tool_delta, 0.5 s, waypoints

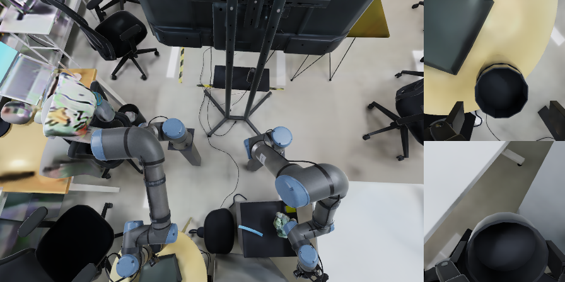R 442 1195 -378, 25 85 -46, -85 -5 -53, 80. L -375 1107 -258, -4 100 -3, -66 0 75, 88. Camera 2055, -5 96 29, 100 5 0

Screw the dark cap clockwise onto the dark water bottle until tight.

R431708436467517505475 L500500501500499500499
